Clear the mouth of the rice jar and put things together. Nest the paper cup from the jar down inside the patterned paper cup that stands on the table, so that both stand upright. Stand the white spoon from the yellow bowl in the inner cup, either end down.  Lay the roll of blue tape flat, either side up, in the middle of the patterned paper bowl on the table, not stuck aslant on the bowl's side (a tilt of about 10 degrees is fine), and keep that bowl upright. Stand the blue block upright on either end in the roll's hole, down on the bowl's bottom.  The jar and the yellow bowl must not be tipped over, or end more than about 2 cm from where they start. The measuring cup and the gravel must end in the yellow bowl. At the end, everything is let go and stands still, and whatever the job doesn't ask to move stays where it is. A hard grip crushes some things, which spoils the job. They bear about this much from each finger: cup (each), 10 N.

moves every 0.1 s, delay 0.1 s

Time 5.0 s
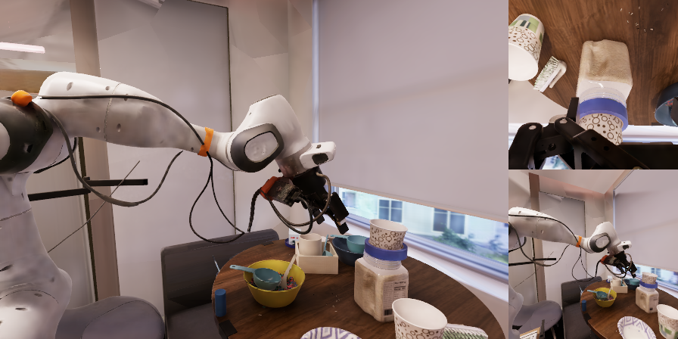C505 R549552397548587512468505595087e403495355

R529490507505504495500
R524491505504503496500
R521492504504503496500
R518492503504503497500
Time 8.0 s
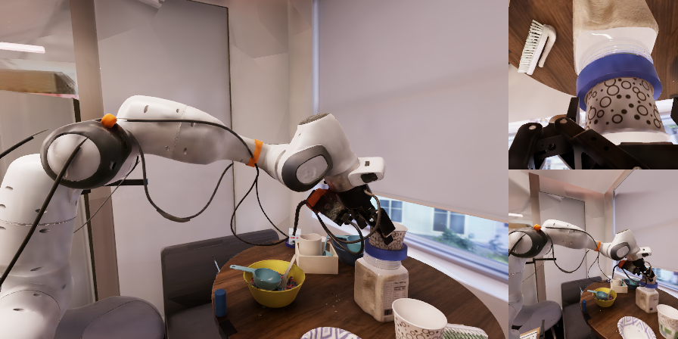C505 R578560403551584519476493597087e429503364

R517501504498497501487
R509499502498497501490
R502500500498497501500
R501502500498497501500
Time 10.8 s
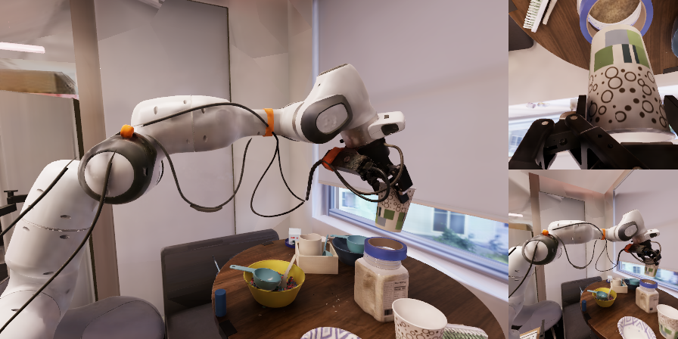C505 R586535403549585519473494596074e440510366

hold
hold
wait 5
R496501486500502498500
R493501472500504496500
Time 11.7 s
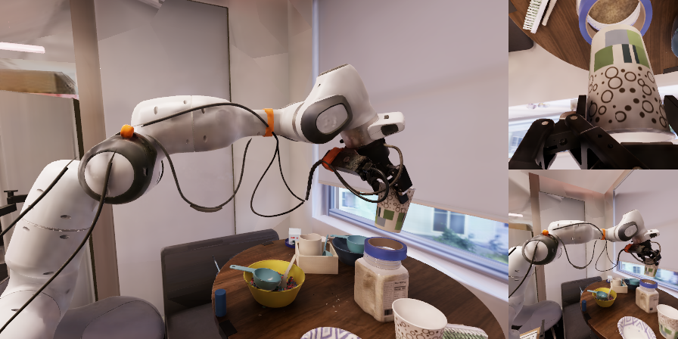C505 R586536403549585519474494596074e439509366

R490502458500505494500
R485503450500506493500
R481505447500505493500
R482504460500503495500
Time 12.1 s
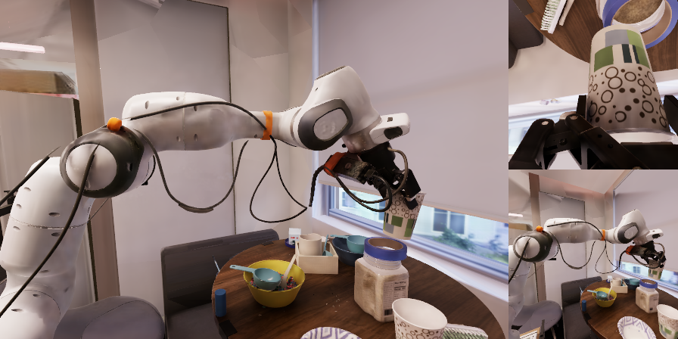C505 R587537393554583516479494598074e435507363

R481507462499502495500
R482509461499502494500
R483512456498503493500
R484510464498501494500
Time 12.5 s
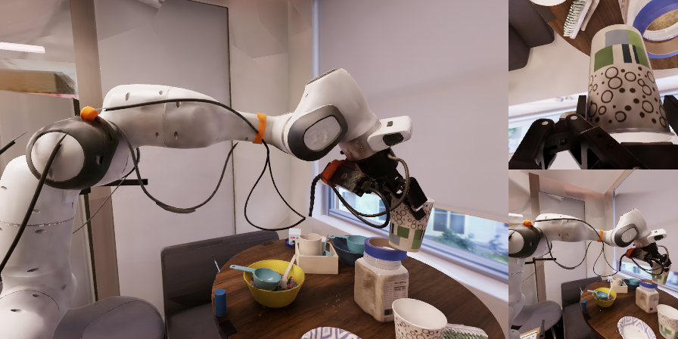C505 R584539381558580514485494599074e428502360

R484514465498501494500
R484518466498501494500
R485523463498501493500
R487517471498500494500
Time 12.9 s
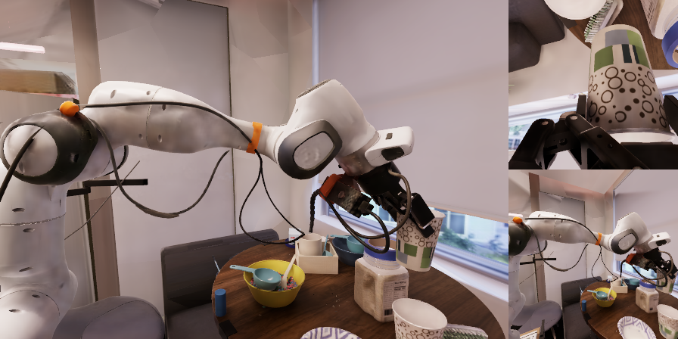C505 R581546370563577511489495599074e422500357

R487522475499500495500
R487526479499500495500
R489525482499500495500
R490531486499499496500
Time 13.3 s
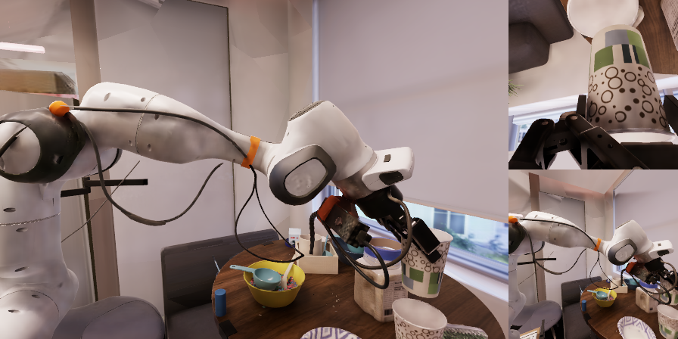C505 R579553363565576509492496600074e420499355

R491535491499498497500
R493526495499498497500
R495526497499498497500
R498523498499498497500
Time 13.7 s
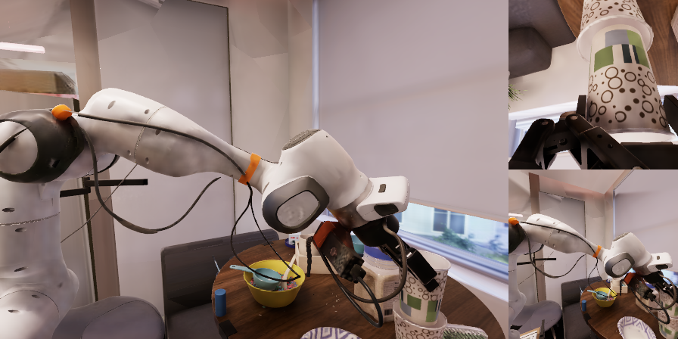C505 R576565361566575508492495600074e420499355

R500523499499498497500
R502519499498498497500
R503516499498498497500
R503512499498498497500
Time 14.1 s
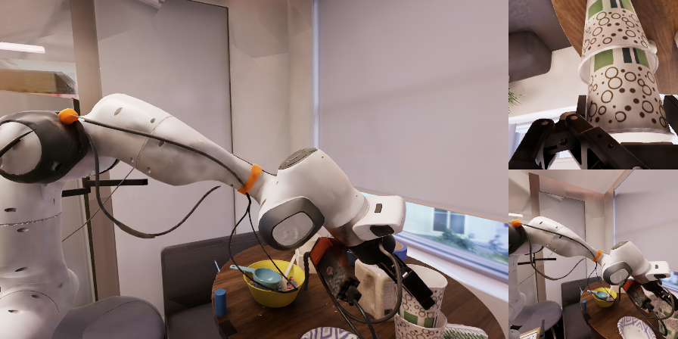C505 R575572361566575508492495600074e421499356

R503510499499498498500
R503508499499498498500
R503507499498498497500
R504506498498498497500
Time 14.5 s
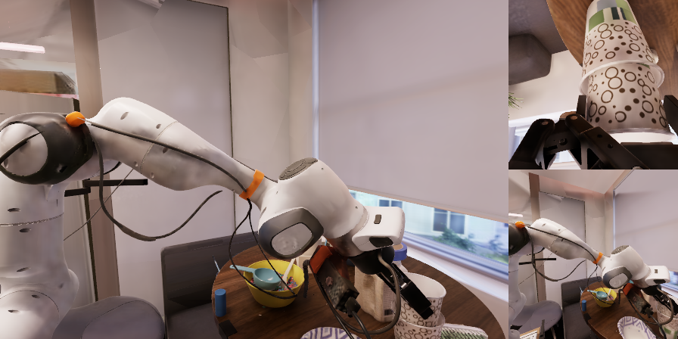C505 R575576361565575509492495600074e422500356

R504507498498498497500
R504504498498498497500
R504501498498498497513
R504499498499498497513
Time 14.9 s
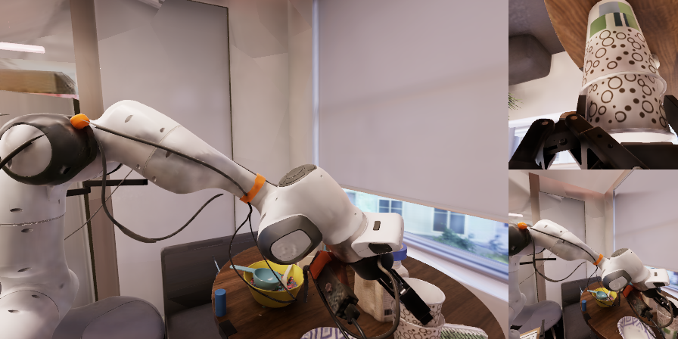C505 R575579361566575508492496600076e423500356

R504497498499498497510
R504497497499498497500
R503498497
R502499498
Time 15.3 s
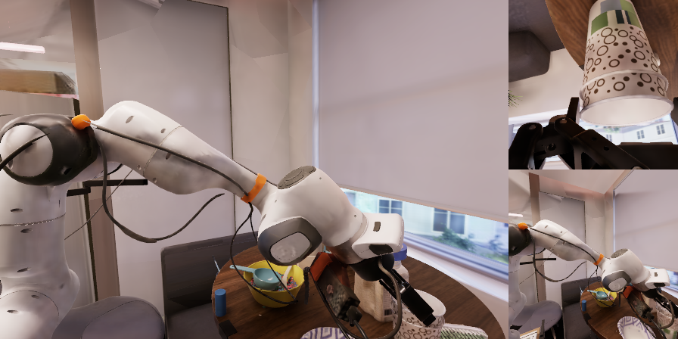C505 R576578361567574509491496600087e423500356

hold
hold
hold
hold
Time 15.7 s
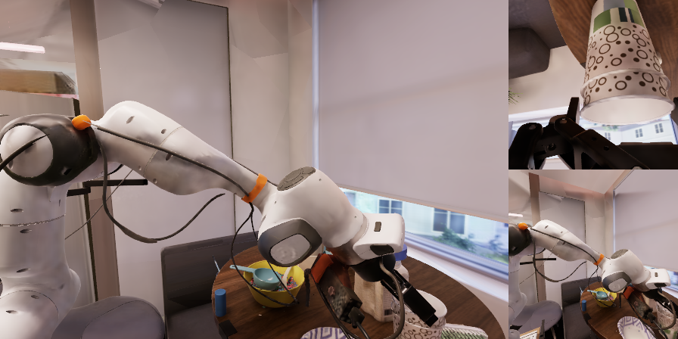C505 R576578360567573509490497599087e423500356

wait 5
R488491499
R477482497
R473462503499499502460
R470444508499499503460
R478449522499498507460
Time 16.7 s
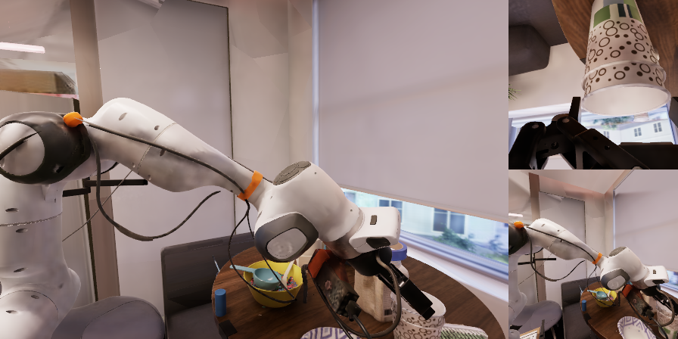C505 R573571361568573509489498599074e419499355

R487462533499498509460
R497476543498497511469
R504489536498498509479
R510494536498499510488
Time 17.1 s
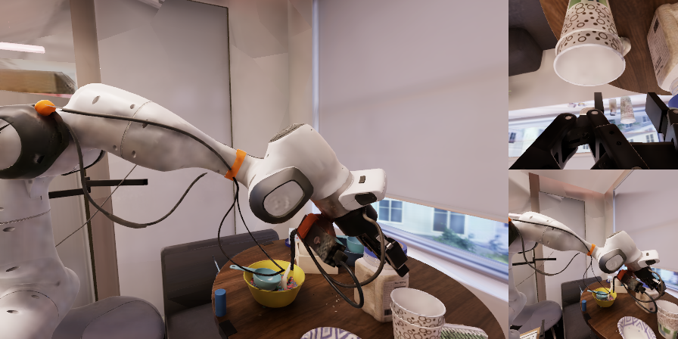C505 R570561370562577511484498599041e414497355

R514496536497499510500
R517495540496499511500
R516495533497499509500
R517493534497499509500
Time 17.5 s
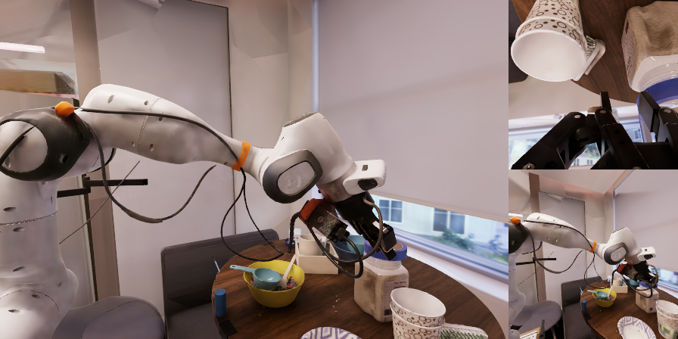C505 R572559384554583513479498598033e420499358

R517493531496500509500
R516493531496500509500
R515493529496500508500
R513495521496501506500
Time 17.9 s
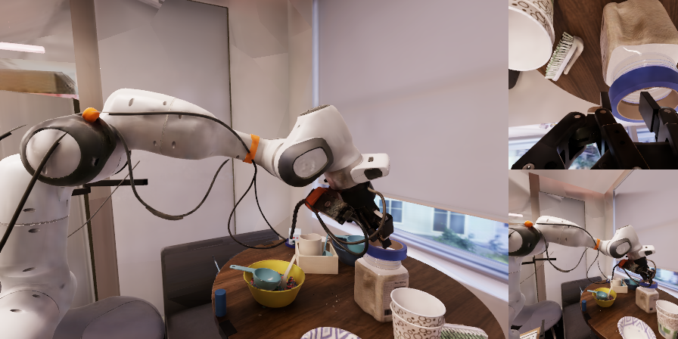C505 R574558392547587514476498597033e426502361

R512495516496502505500
R510496512496502504500
R509496510497502504500
R507496509497503504500
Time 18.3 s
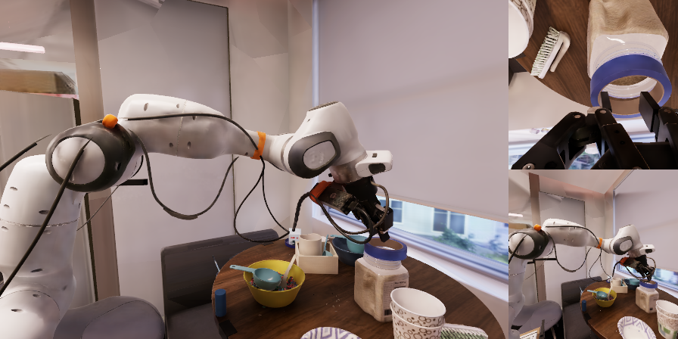C505 R577557398544589514473498596033e431504363

R506496508497503504500
R505496508497503504500
R505496508497503503500
R505496507497503503500
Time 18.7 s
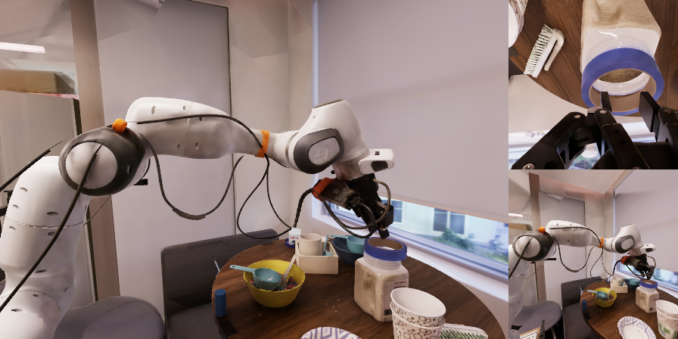C505 R578557402541590514472498596033e435506365

R504497504497503502500
R503498501497503502500
R501498499497504502500
R500498498497504502500
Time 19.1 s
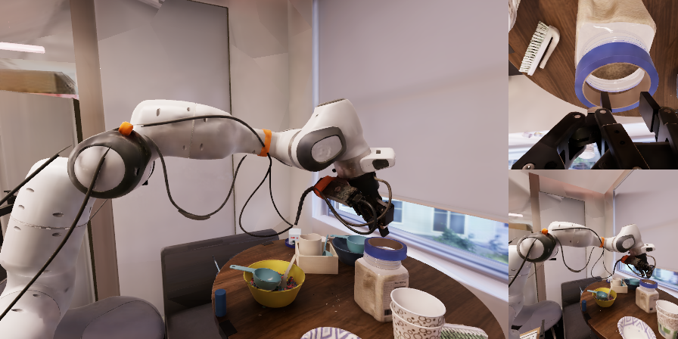C505 R579557403540591514472498596033e436507366

R500498498497504501500
R500498498497504501500
R500499498498503501500
hold
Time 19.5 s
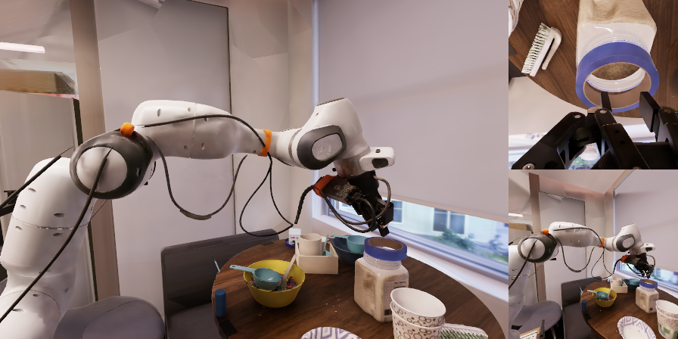C505 R579556403540591512473499596033e437508366

R501500497
R501500497
hold
hold
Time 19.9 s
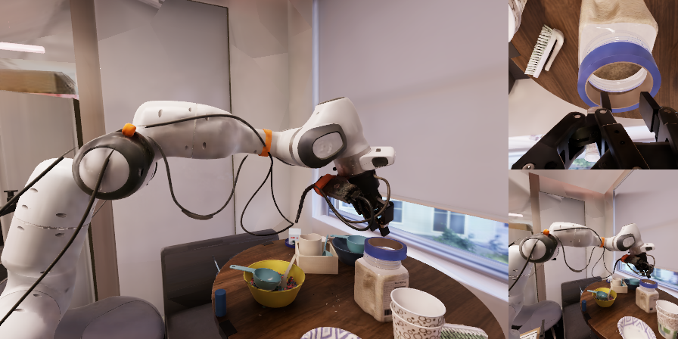C505 R579556403539591510475500597033e437508366

hold
hold
R504513502
R509526503
R514537504
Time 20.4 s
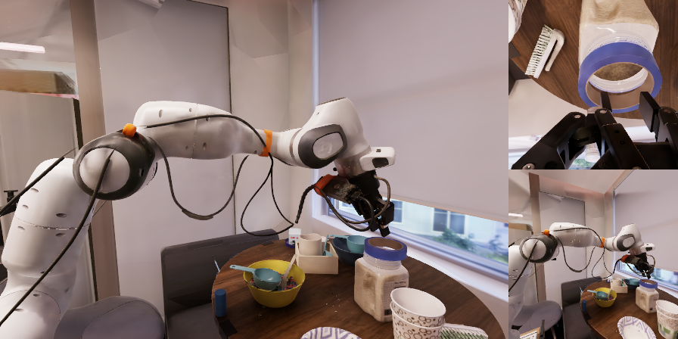C505 R579558403539592510475500597033e438509367

R518540505
R515532504
R510518503501500498528
R505506501501500498528
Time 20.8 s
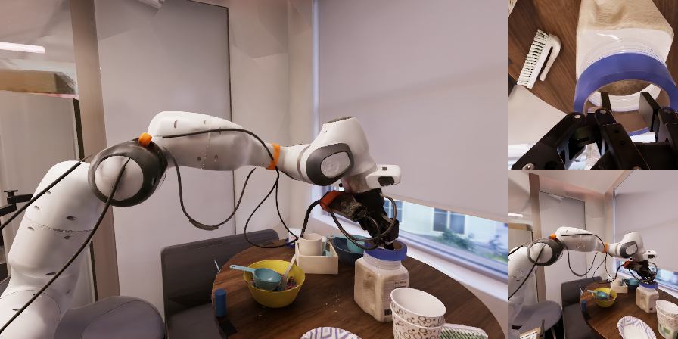C505 R583568404538592509475501597035e442512368

R502498500501500498525
R501496500501500498516
R501496500501500498514
R501496500501500498514
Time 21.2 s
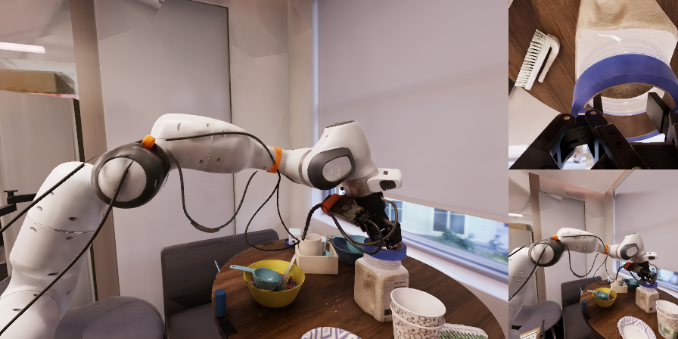C505 R584569404538592509475501597047e443512368

R500497500501500498514
R499498500501500499514
R498499499501500500514
R497500499501500500514
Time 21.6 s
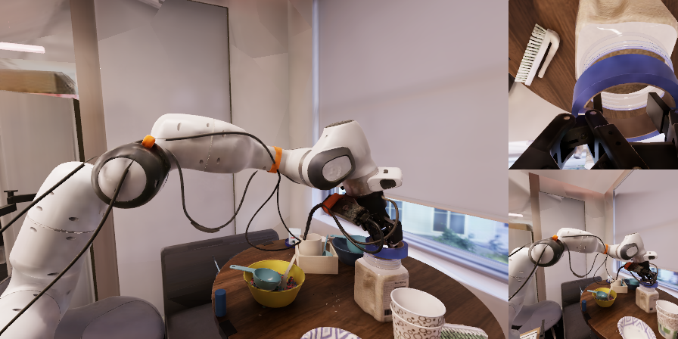C505 R585569404540591510475501597047e443512368

R497500499501500500514
R496490499501500500514
R496480500501500501514
R497471500500500501514
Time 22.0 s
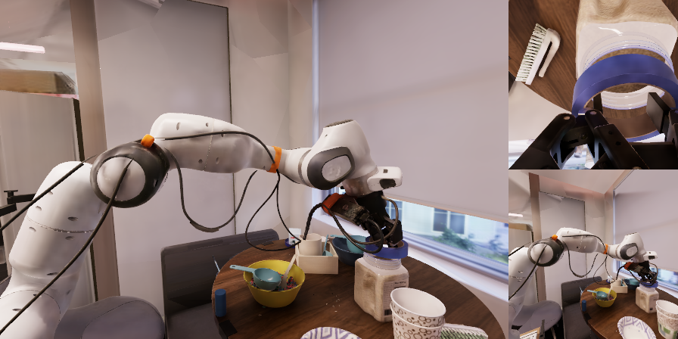C505 R585567404541591510475501597047e442512368

R497467500500500502514
R499475500500500502514
R500486501500500502514
R502496501500500502514
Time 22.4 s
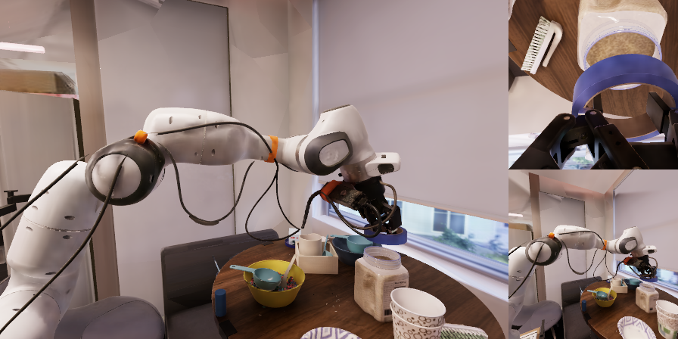C505 R584558404541591510475500597047e441511368

R502501501500500502514
R502502501500500502514
R502501501500500502514
R503501501500500501514
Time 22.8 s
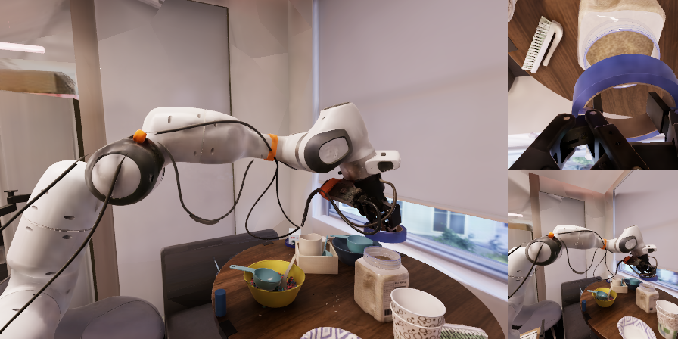C505 R583558404540591510475500597047e441511368

R504500501500500501514
R504501501500500500514
R504501501500500500514
R503501500501500500514
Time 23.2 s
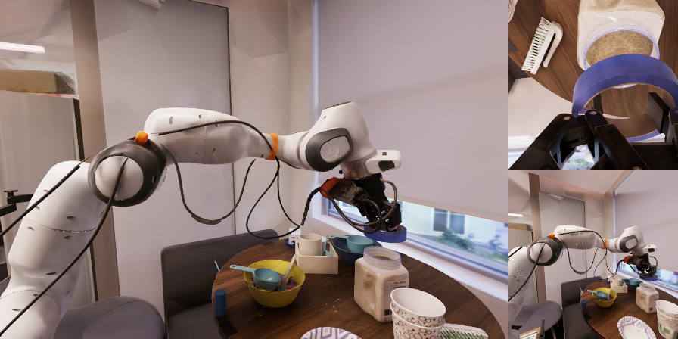C505 R584559404539591510475501597047e442512368

R501500500501500500514
R500500499500500500514
R499499500500500500514
R498499501500499500514
